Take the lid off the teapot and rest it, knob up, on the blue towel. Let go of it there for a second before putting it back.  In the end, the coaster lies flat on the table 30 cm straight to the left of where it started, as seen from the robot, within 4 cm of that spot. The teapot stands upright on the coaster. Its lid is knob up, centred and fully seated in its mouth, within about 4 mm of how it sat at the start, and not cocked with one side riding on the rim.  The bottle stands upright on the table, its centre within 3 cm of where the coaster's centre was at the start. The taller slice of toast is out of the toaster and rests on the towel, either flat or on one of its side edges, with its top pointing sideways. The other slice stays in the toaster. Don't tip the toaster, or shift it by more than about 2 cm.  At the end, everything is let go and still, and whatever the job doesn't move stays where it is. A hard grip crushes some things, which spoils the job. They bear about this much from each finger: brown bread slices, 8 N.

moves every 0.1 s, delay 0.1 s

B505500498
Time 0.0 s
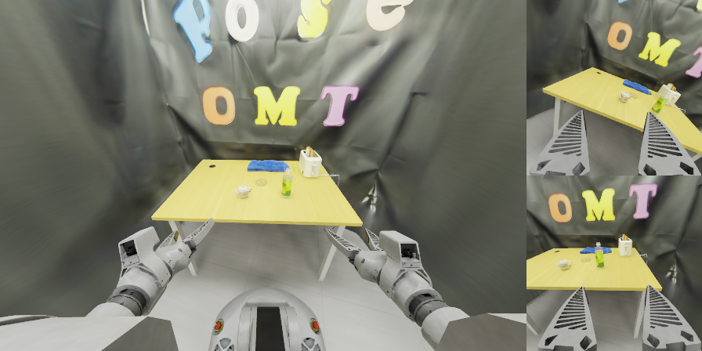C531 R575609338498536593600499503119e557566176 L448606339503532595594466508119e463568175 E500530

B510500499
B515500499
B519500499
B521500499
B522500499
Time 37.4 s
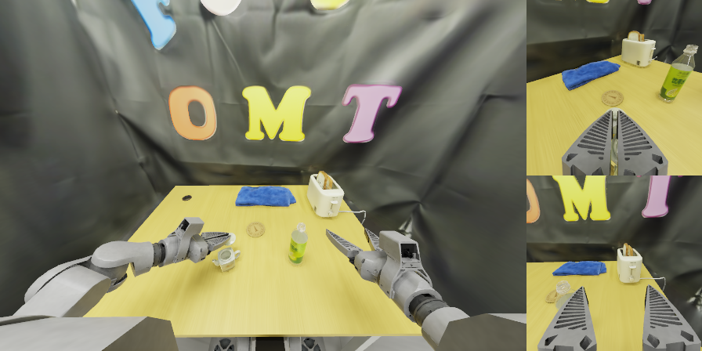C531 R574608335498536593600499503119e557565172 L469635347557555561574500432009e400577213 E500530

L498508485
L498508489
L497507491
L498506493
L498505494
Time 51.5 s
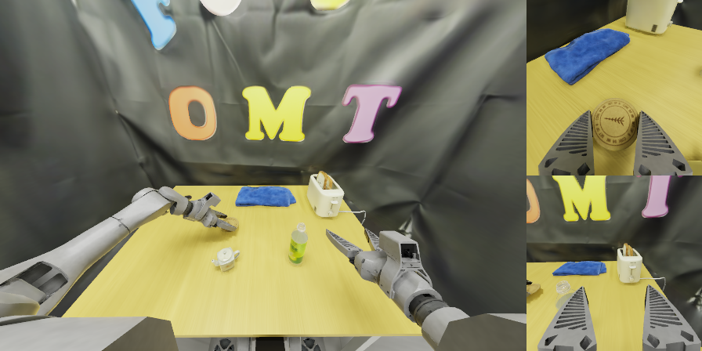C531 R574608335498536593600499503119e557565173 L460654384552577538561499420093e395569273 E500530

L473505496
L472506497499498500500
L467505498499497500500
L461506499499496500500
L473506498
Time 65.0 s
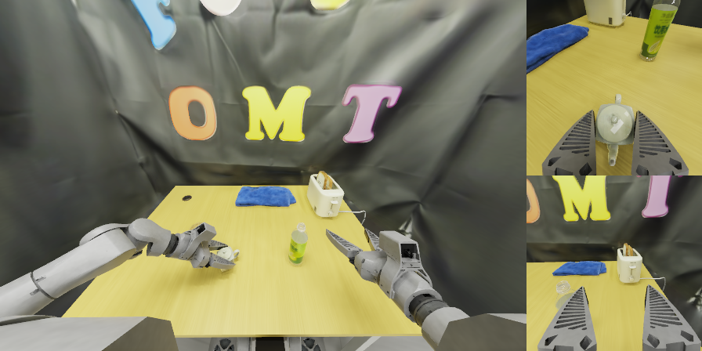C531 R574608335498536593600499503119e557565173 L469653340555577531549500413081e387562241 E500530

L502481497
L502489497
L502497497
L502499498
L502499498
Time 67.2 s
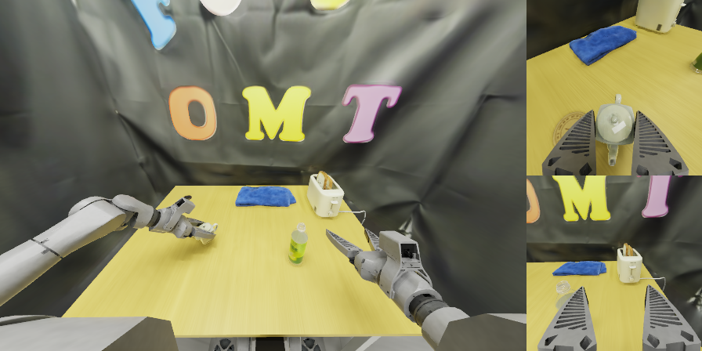C531 R574608335498536593600499503119e557565173 L440646367546577543570498429081e387561250 E500530

L472496529501492500500
L473501527500494500500
L475505525500495500500
L478502524502496501500
L483502519502497501500
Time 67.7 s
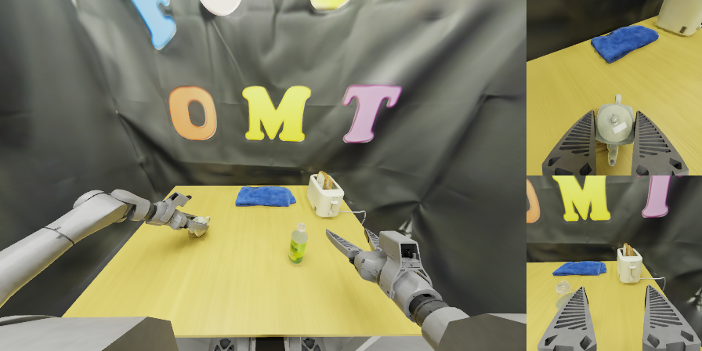C531 R574608335498536593600499503119e557565173 L428648378542577548577497436081e388562256 E500530

L488505513
L491507510
L493507508
L494506507
L495505506
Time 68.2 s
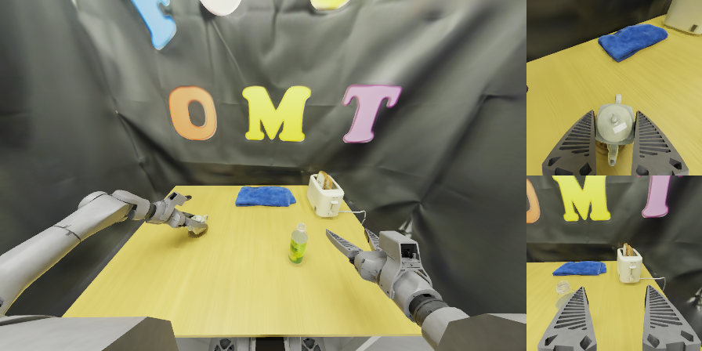C531 R574608335498536593600499503119e557565173 L424651383541577549578498438081e389563260 E500530

L495504505
L495504505
L496504505
L496504505
L496502503
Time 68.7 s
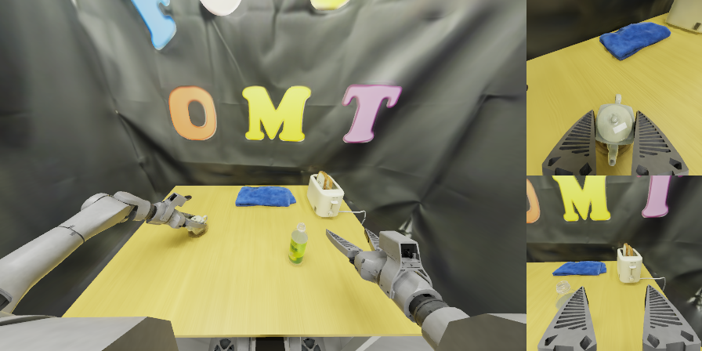C531 R574608335498536593600499503119e557565173 L422653384541577549578498438081e389564261 E500530

L497501502
L498501502
L498501502
L498500502
L498500501
hold
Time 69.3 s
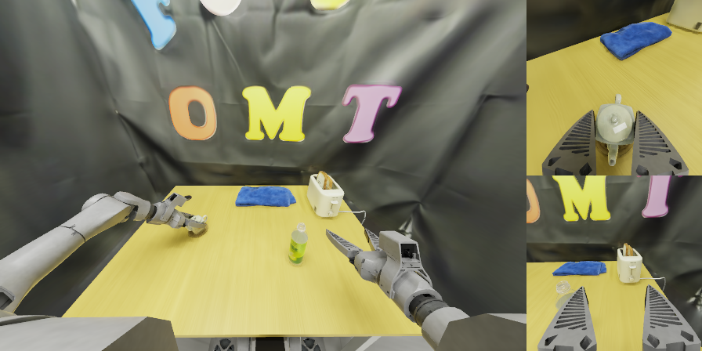C531 R574608335498536593600499503119e557565173 L422654385541577549578498438081e389564262 E500530

hold
hold
L499500500500499500524
L499500500500499500524
L500502499499500500515
hold
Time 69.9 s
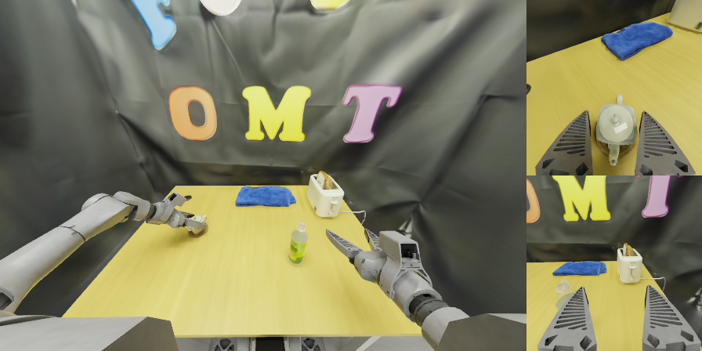C531 R574608335498536593600499503119e557565172 L422654385540577550579499438102e389564261 E500530

hold
hold
hold
R492507496499496500500 L494488493
R483514492499493500500 L488477485
R485514492499494500500 L492483483
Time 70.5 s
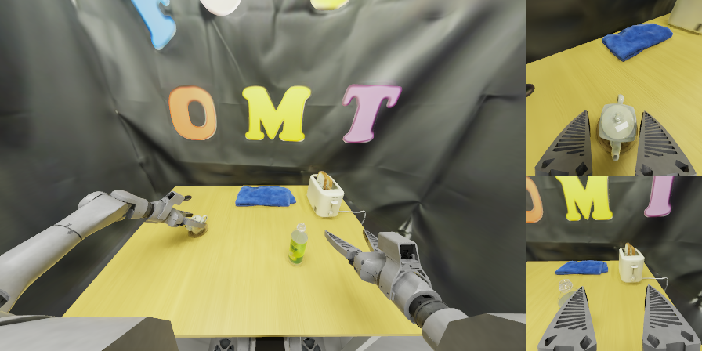C531 R572609334495536593600499506119e558564172 L419649384540577550579499439103e388562260 E500530

R484515491498493500500 L493486480
R480518490498491499500 L491479479
R478520488498490499500 L489477476
R486514492498493499500 L495490481
R484515491498492500500 L496492482
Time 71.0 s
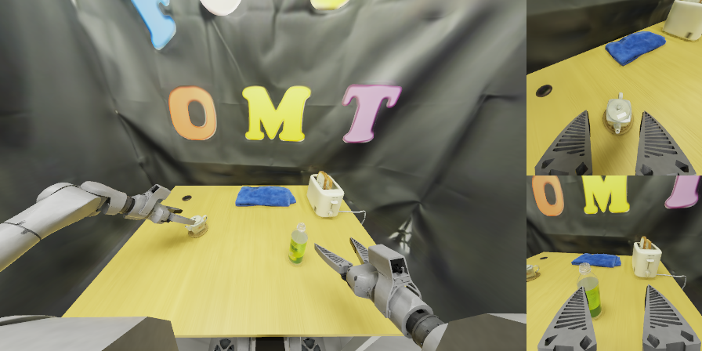C531 R563617330482539591598499520119e563562171 L413638377540577550579500439104e385555251 E500530

R477521488498490500500 L494483483
R478520489498490500500 L494485483
R478518494499491499500 L499496487
R480516500499493499500 L503502493
R482514502499494500500 L504502497
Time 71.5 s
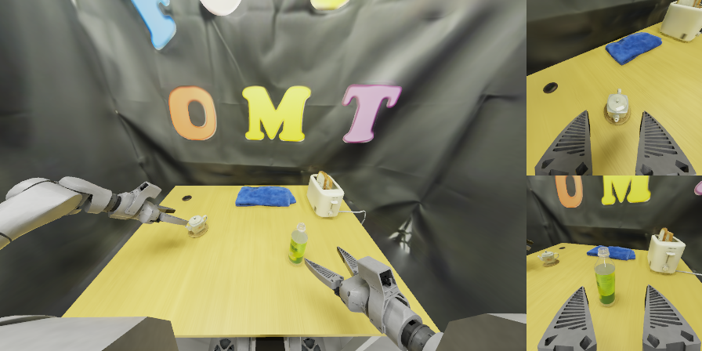C531 R553626325469542585594500534119e568564171 L409631371539577550579499438104e383551246 E500530

R487511502500495500500 L504500498e501505498
R491508506500497500500 L504500498e501506498
R493504509 L503499500
R495504509
R497504507
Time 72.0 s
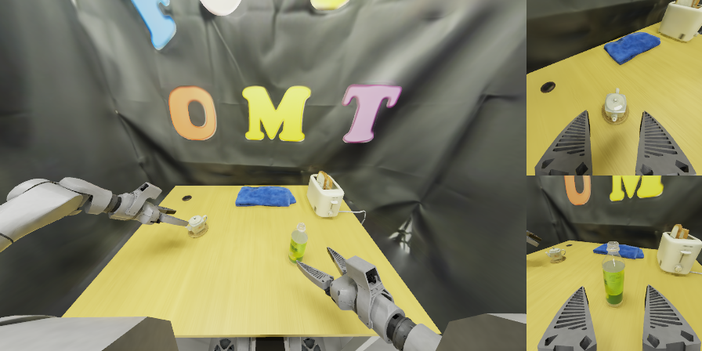C531 R548630327464542583592500539119e571569174 L410632370540577549579498438104e384552246 E500530

R498503506
R498503506
R498503506
R498503505
R499503504
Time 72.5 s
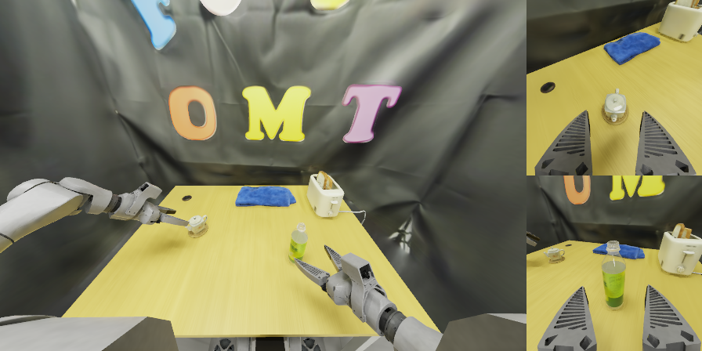C531 R547632330464542583592500539119e571572176 L411632370540577549578498438104e384552246 E500530

R499502503
hold
hold
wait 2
R495505509
R490509518
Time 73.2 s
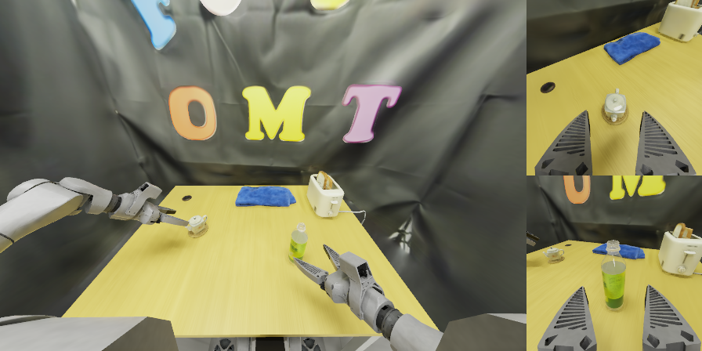C531 R546633332464542583592500539119e571574178 L411632370540577549578498438104e384553246 E500530

R489507525
R491504525
R493503522
R495503517
R496502513
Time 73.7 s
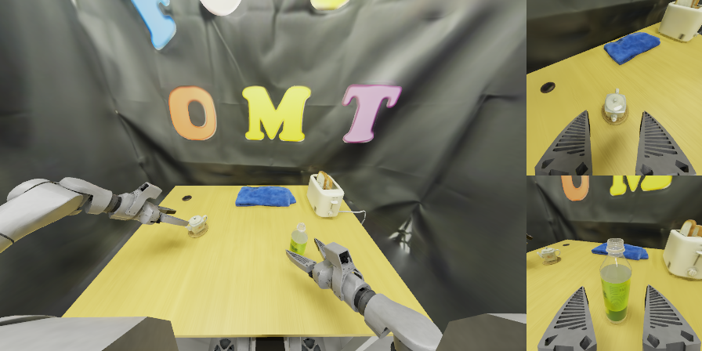C531 R541636341464542583592500539119e571584186 L411632370540577549578498438104e384553246 E500530

R496501511
R497501509
R498501508
R498501506
R498501506
